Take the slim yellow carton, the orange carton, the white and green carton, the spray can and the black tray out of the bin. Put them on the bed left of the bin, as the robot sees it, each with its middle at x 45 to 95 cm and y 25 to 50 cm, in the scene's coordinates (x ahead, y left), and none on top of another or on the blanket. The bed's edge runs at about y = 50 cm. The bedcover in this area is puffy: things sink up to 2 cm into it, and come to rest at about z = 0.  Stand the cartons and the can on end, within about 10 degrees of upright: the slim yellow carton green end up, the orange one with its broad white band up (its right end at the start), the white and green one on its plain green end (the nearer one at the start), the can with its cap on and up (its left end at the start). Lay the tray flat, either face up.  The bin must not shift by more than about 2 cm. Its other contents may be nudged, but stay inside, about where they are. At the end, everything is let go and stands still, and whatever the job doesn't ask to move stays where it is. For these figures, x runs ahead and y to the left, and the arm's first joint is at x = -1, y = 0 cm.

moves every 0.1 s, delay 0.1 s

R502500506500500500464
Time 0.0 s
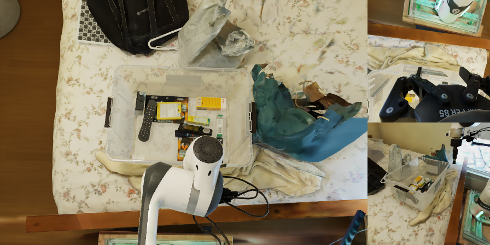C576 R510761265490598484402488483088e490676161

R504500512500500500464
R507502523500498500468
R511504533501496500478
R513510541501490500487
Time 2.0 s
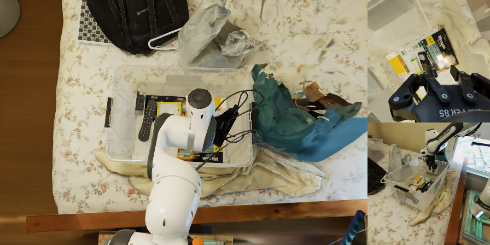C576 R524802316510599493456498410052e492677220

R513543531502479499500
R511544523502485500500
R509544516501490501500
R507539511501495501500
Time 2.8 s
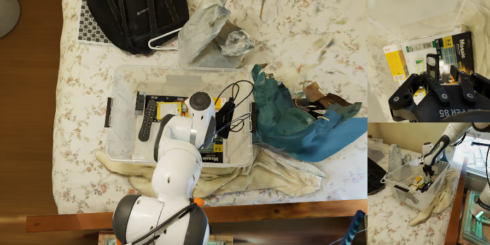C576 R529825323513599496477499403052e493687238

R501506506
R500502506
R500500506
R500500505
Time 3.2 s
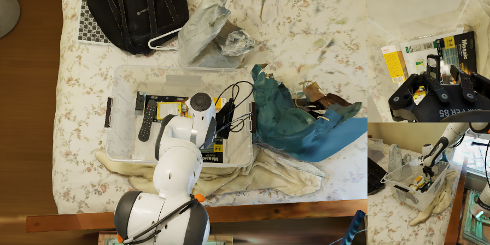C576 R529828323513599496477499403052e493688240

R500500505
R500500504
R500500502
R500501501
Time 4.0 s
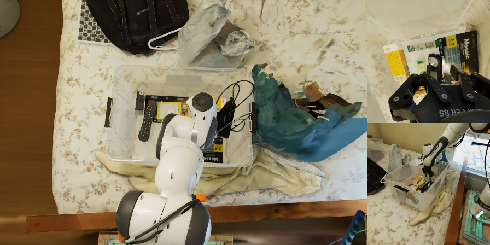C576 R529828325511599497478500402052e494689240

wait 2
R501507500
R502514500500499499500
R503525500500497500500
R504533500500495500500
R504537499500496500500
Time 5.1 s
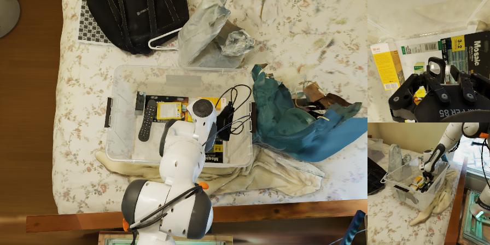C576 R531842324512599498482500402052e496695247

R502519502
R502514502
R502511502
R501506501
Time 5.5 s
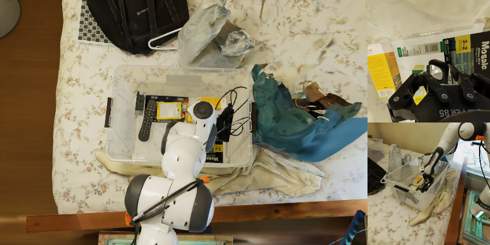C576 R532848324512599498482500402052e497699250

R501503501
hold
hold
R500500504500499500460
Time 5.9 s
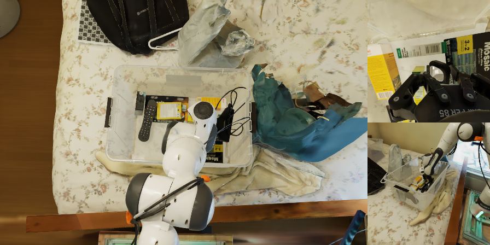C576 R532849324512599498482500402052e497700251

R501500508500499500460
R501500511500500500460
R502501513499500500461
R502502508499500500470
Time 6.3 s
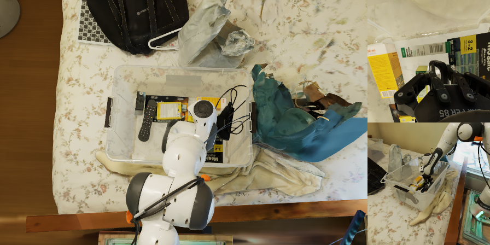C576 R532848327512599499483501401026e497700251

R500504502498500501480
R500504498497500501485
R500504498497501501485
R499504498497501501485
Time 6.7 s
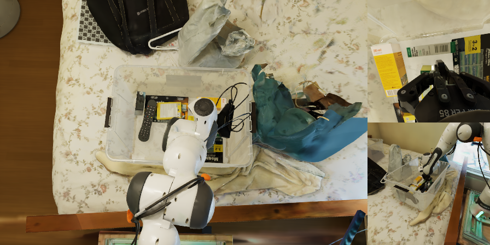C576 R533848329512599500483502401015e497701252

R499504498
R499504498
R499504497
R499504497
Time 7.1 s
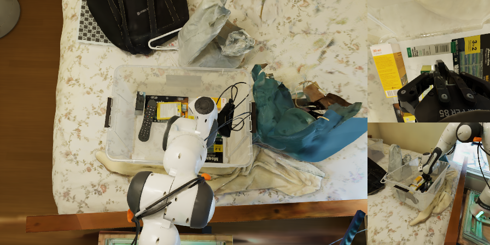C576 R533848329512599498483500401015e498701252

R499504497
R499504497
R499498497
R499491497
R499480497
R499469497
R499454498
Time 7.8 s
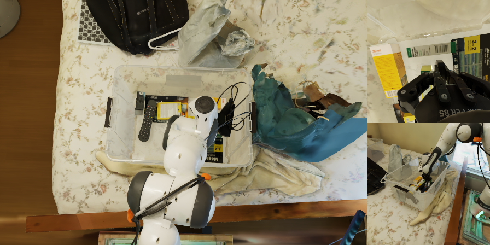C576 R533847329511599498483500401015e498701252

R498441497
R490430500502501499490
R482424503503501497490
R469423507505501496490
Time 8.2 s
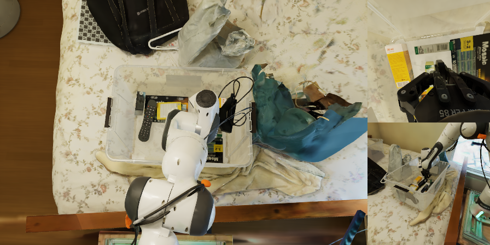C576 R532836332511599499482501402015e497696247

R458425510506503495490
R452428511507504495490
R451431511508505495490
R454432511509505496490
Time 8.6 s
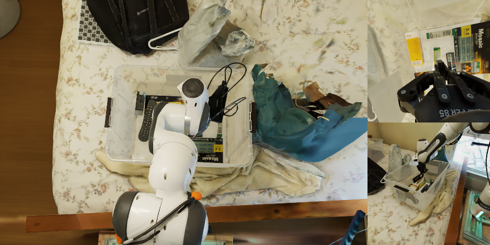C576 R520816340512599505481508402015e492688239

R457432511510505496490
R458433512511505497490
R458433514511506497490
R455436517512506498490
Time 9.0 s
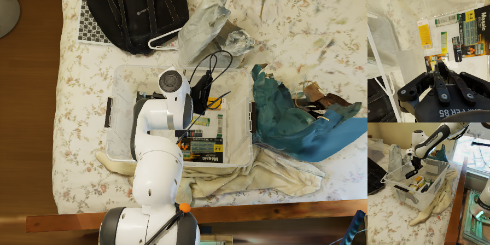C576 R505799348513598516479518404015e487683232

R453438520512506498490
R449444523512505498490
R447449526512505498490
R444456529513505497490
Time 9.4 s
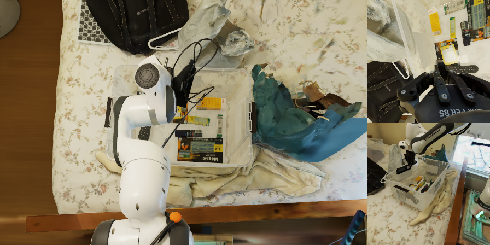C576 R489783356513595527476530408015e483680228

R443461532513506497490
R441469536513506496490
R440476541514506496490
R439485545514506494490
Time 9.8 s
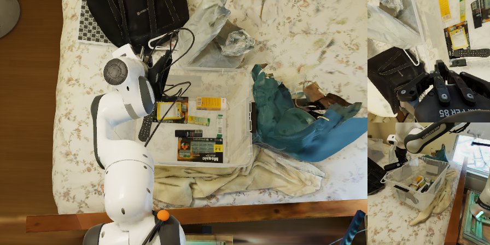C576 R471772365515591538473541413015e479681228

R438491548514506494490
R437499550515506493490
R437504550515506492490
R438514546516507490490
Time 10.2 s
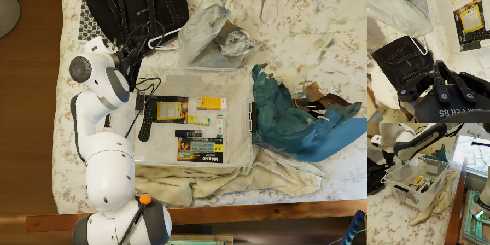C576 R451771376520586547472551419015e470687235

R438521542516507489490
R443533532516508488490
R446540524516508488490
R455548516517507488490
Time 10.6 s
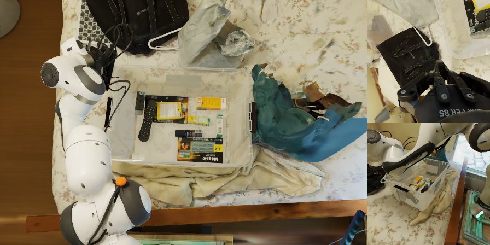C576 R432782385529578555472562427015e458700244

R461552511517507489490
R471556509518507490490
R477557508519507491490
R485557510519507492490
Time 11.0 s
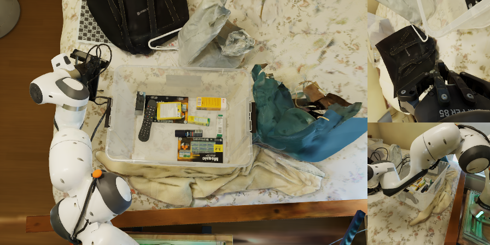C576 R421803385540569561473572436015e444715247

R489556512520506493490
R493548513519505494490
R495540515517504495490
R495528514515502496490
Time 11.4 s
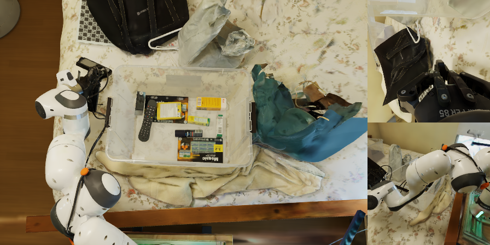C576 R419825385548559566473581447015e436731249

R494519514513501497490
R494511513511500497490
R494507512510500497490
R493504510508499498490
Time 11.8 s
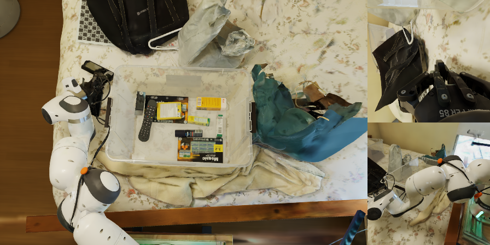C576 R420837386550554568473584453015e434744251

R493503509507499498490
R494501509506499499490
R495500509506499499490
R495499509506499499490
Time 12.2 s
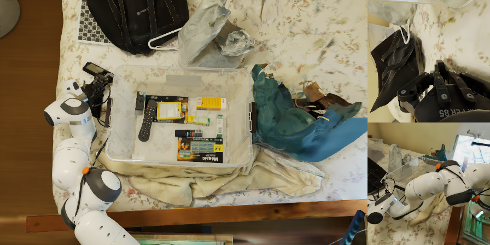C576 R419843387551552569474585455015e435750251

R495499508506499499490
R495498507506499499490
R494497507505499499490
R494495507505499499490
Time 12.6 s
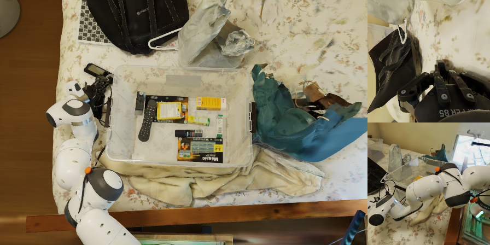C576 R420847387551551569474586455015e435754252

R494494507505499499490
R495494506505500500490
R495495506505500500490
R495497505504499500490
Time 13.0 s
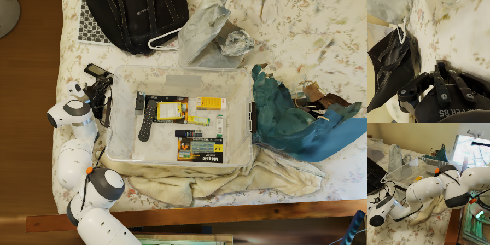C576 R419849388551551569475586456015e436756252

R495498504504499500490
R495498504504499500490
R495498503504499500490
R495498503503499500490
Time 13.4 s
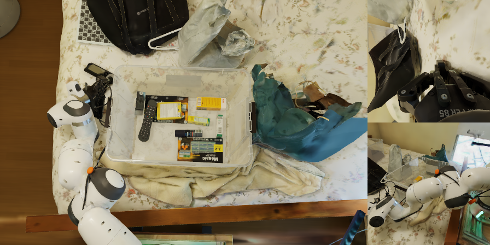C576 R419849388552550570475587457015e436758252

R495498503503499500490
R495498503503499500490
R495498503503499500490
R495498502503499500490
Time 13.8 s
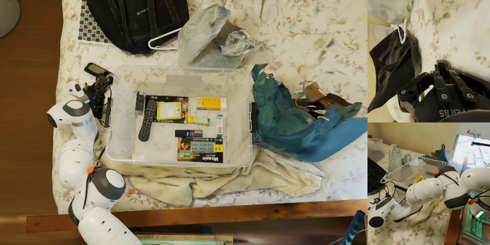C576 R419849388552549570475587457015e436758252

R495497502503499500490
R496497502
R496497501
R497497501
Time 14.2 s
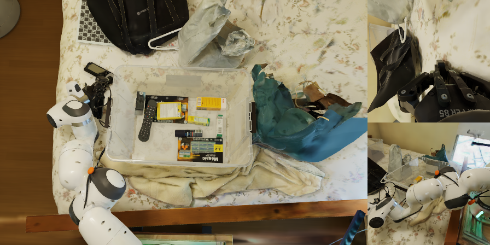C576 R419849389552548571475587458015e436759252

R497497500
R498497500
R499497500
R500497501
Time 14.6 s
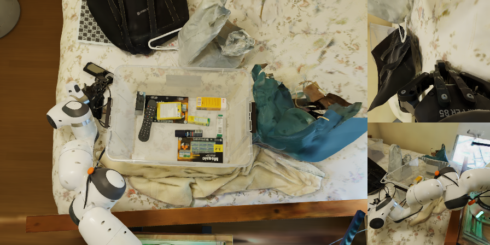C576 R418849389551548571475588459015e436760252

R501497501
R501497501
R501498501
R501498501
hold
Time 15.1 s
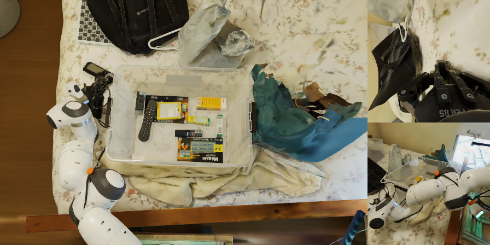C576 R418848389551547572475588459015e436760252

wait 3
R502500498498500500516
R505501497497501500516
R505501497497501500516
R505501497497501500514
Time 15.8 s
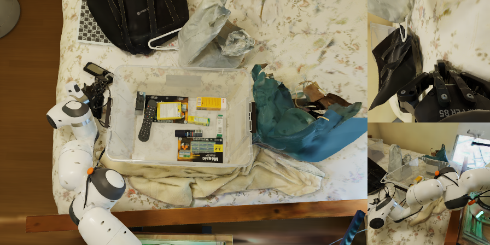C576 R418848389551547572475588459021e436759252

R504500496497501500505
R503500496497501500500
R499500491497501500500
R495499487
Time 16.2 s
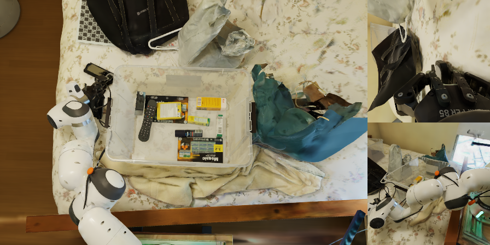C576 R419849389551547571476588459031e436759252

R487500478
R480500470
R475492462496501501500
R474484456495502502500
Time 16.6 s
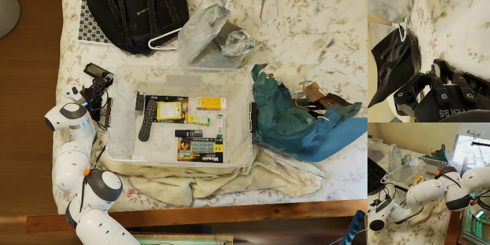C576 R415849385551548571477588458031e434756250

R484462461490502504500
R495444466486503506500
R507428474482503507500
R514421478478502508500
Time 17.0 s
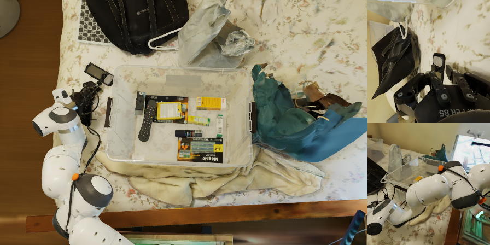C576 R409839378550553569475585453031e430744246

R517420478477501510500
R518422477477500510500
R520425475478498510525
R520427473478497510525
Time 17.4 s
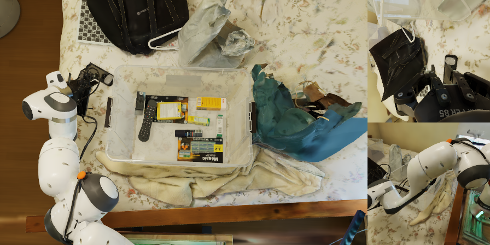C576 R412815377545568558468573440032e438721245

R524429471478497510522
R527430470479496511513
R535434469479495511500
R542438469479494512500
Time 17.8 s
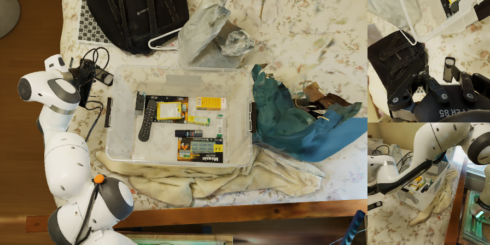C576 R418792373535581547464558427056e450703242

R554451467480493512500
R563462467481492513500
R570483467482492513500
R573500467483491512500
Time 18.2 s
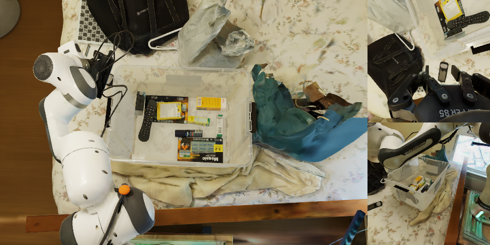C576 R434777368523591534463540416056e464691238

R572516468485491512500
R568526470488491512500
R564532473490491512500
R561534475492491512500
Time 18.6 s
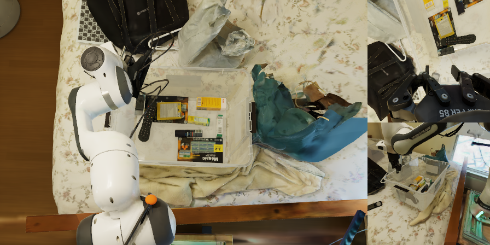C576 R458781360511597521467523409056e475685234

R560534477493491513500
R559533478494492513500
R560533479495492513500
R560532481496492513500
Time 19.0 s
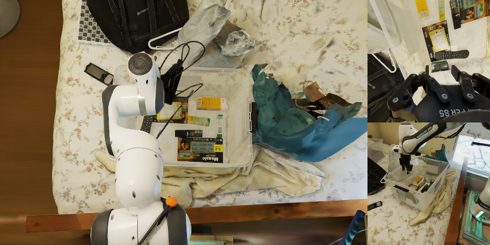C576 R478793353500599512472511405056e483684234

R559533482497492514500
R559534484498492514500
R557536487499492513500
R555538489499492513500
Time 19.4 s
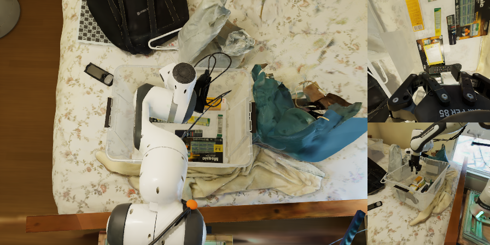C576 R498803346488599506479504402056e492685235

R547540492499493512500
R540541494500494511500
R528541499500495509500
R519540505501497507500
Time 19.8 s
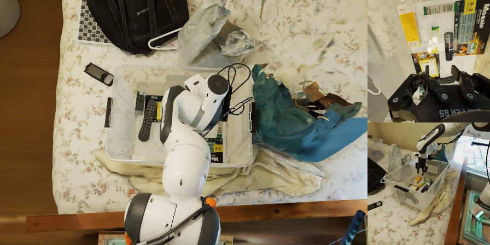C576 R514815339479598503484500401056e500689239

R509537511501498505500
R504535515502499504500
R501528516503499504500
R501523517503500503500
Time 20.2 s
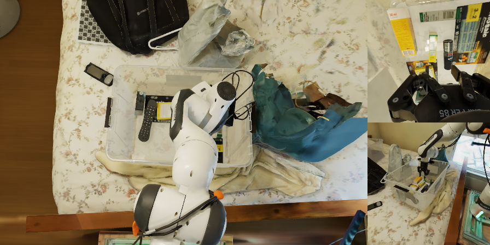C576 R518826337476597501487498401056e504693243

R502514516503500503500
R503507515503500503500
R503502515503500503500
R503500515503501503500
